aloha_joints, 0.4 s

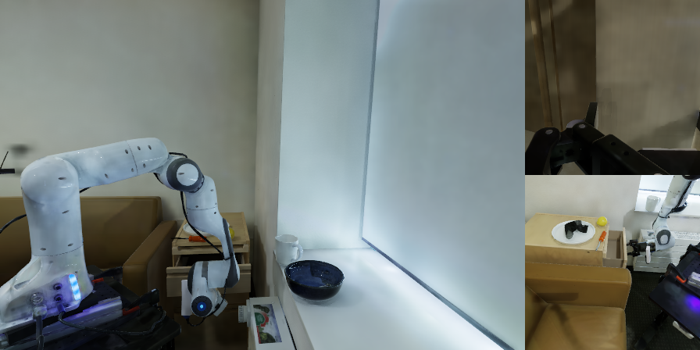R joints -17 76 -2 -103 119 108 -91, 554 21 47, 69 65 -33, 23 23 94, 89. Camera -205 -846 709, 79 60 -13, 60 -80 1
[-0.299, 1.332, -0.038, -1.800, 2.079, 1.882, -1.592, 1.00]

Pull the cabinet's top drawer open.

[-0.340, 1.351, -0.133, -1.846, 2.009, 1.867, -1.608, 1.00]
